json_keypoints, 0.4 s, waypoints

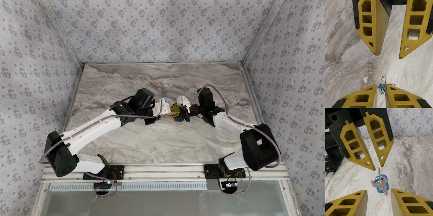R 238 -36 184, -2 98 -22, 100 1 -3, 23. L 234 17 194, 35 -56 -75, -94 -24 -26, 6. Camera -177 0 947, 51 0 -86, -1 -100 -1
{"right": {"points": [240.6, -152.9, 210.5, 216.8, -36.1, 185.0, 259.8, -35.5, 183.8]}, "left": {"points": [191.5, 84.5, 284.1, 221.5, 14.2, 190.8, 245.7, 20.5, 197.4]}}

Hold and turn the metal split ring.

{"right": {"points": [241.1, -152.6, 210.6, 216.8, -35.8, 185.2, 259.9, -35.0, 184.1]}, "left": {"points": [191.0, 84.5, 281.9, 222.7, 15.7, 188.4, 241.5, 20.6, 193.3]}}
